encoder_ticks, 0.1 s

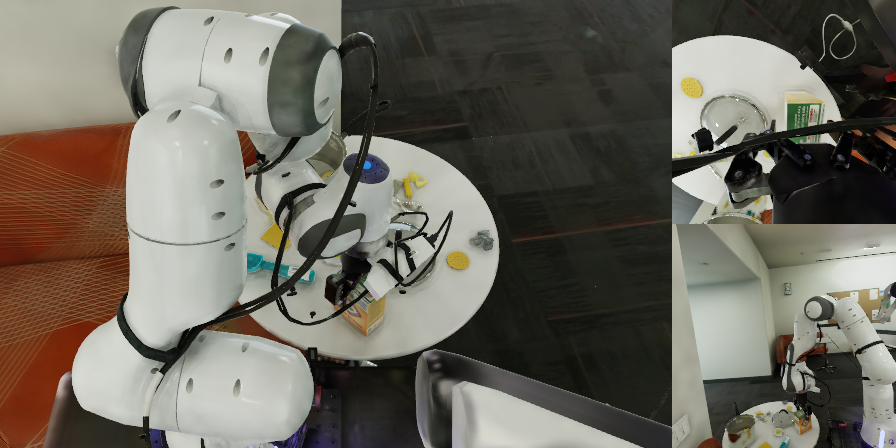R joints -9 26 -13 -148 40 172 -103, 355 -201 88, 0 0 -100, -67 74 0, 88. Camera -302 -147 1125, 62 -1 -78, -2 -100 0
1943,2346,1906,361,2503,4007,874,88

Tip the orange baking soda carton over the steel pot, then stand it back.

1938,2352,1912,365,2506,4012,870,88
